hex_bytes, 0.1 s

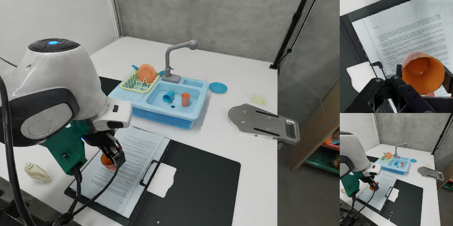R -168 450 283, 2 100 3, -73 -1 68, 57. Camera 559, 0 69 73, 100 0 0

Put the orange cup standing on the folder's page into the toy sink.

7718307BD7FC7F77DDCD4
